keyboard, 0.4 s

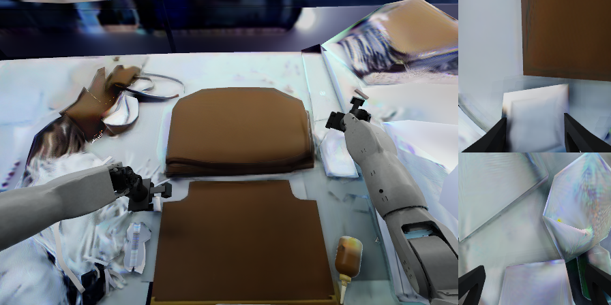R 464 739 592, 25 79 56, 91 1 -41, 89. L -284 776 274, 11 99 1, 10 0 -100, 47. Base. Head 0 58. Camera 812, -1 85 53, 100 1 0

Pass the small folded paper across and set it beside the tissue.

L> a24 f3 s15 x3
